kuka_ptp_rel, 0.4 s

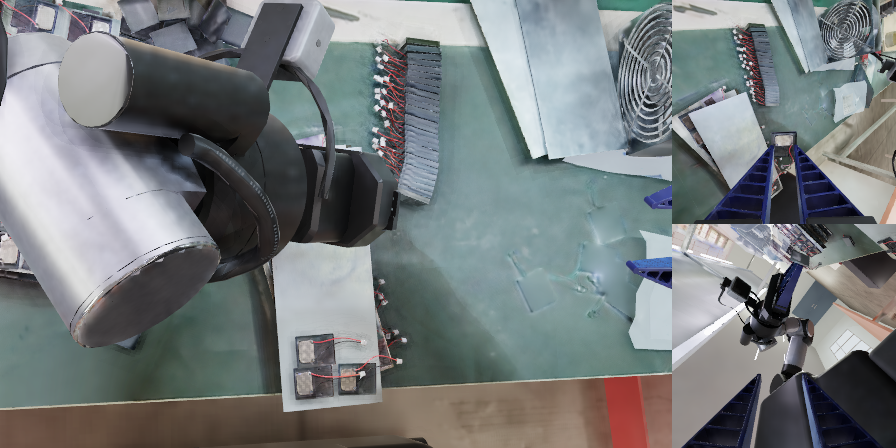R joints 3 -36 -1 -98 -128 91 -42, 209 -111 244, 0 100 0, -82 0 -58, 42. L joints -14 49 -28 -133 64 66 49, 249 40 140, 14 -65 -74, -24 -75 62, 22. Camera 154 199 727, 13 -23 -97, -4 -97 22

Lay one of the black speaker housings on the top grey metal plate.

R: PTP_REL {A1 0.00, A2 -0.09, A3 0.01, A4 -0.03, A5 -0.09, A6 -0.03, A7 -0.09}
R: GRIP(43.6)
L: PTP_REL {A1 -17.92, A2 -11.13, A3 -12.58, A4 7.64, A5 -12.54, A6 24.37, A7 -22.76}
L: GRIP(16.4)
